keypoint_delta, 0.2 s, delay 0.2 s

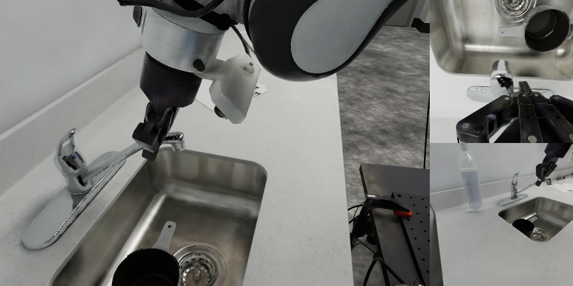R -99 276 367, -33 94 9, -24 1 -97, 0. Camera 406, 0 58 82, 100 0 0

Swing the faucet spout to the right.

R512498509499500502497500493
